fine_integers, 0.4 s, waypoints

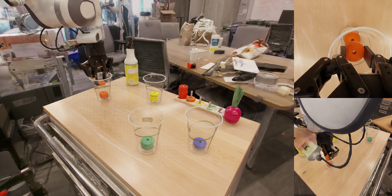R 558 260 88, 1 0 -100, 100 -4 1, 36. Camera 216 -332 355, 64 61 -47, 68 -73 -2
55780,26026,8821,22627,21744,64,3604

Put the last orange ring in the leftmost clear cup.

56114,26179,8491,22554,21825,48,5104
